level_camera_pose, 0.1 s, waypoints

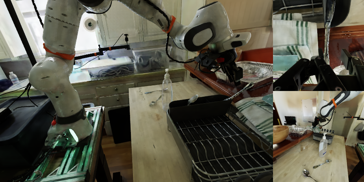R 414 272 557, 45 89 -3, 6 0 100, 35. Camera 514, -5 44 90, 99 10 0
R603568389545589497506500600035

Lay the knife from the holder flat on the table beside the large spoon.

R604569388544590497506500600035
